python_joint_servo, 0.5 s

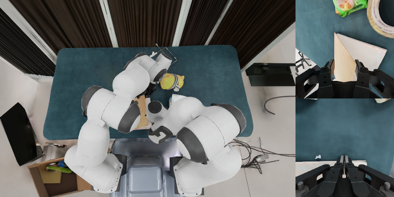R joints 19 11 14 -160 -20 171 93, 290 -25 23, 1 0 -100, -100 -10 -1, 1. L joints -30 31 1 -107 9 101 -99, 435 56 95, -43 42 -80, 22 -81 -55, 41. Camera 31 -1 1169, 34 2 -94, 4 -100 0
right.servo_j([0.326, 0.192, 0.251, -2.798, -0.357, 2.984, 1.616])
right.gripper.move(0.001)
left.servo_j([-0.516, 0.535, 0.017, -1.866, 0.161, 1.768, -1.723])
left.gripper.move(0.041)

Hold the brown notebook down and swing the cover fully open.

right.servo_j([0.324, 0.213, 0.247, -2.791, -0.357, 2.983, 1.613])
right.gripper.move(0.000)
left.servo_j([-0.373, 0.201, 0.035, -2.212, 0.077, 1.981, -1.448])
